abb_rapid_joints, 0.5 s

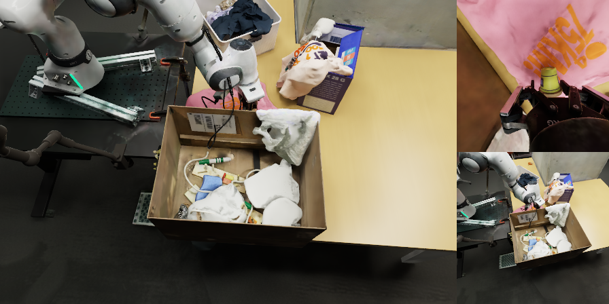R joints -14 53 8 -105 -43 164 48, 641 -47 31, 16 -11 -98, 31 95 -5, 69. Camera 621 -731 1046, -5 46 -89, 99 10 0
MoveAbsJ [-14.5,52.9,8.2,-104.6,-42.8,163.7,48.3], vmax, fine, tool0;
g_MoveTo 68.6;

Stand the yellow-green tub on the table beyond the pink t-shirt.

MoveAbsJ [-22.5,62.5,23.4,-84.1,-28.7,127.1,19.8], vmax, fine, tool0;
g_MoveTo 69.2;
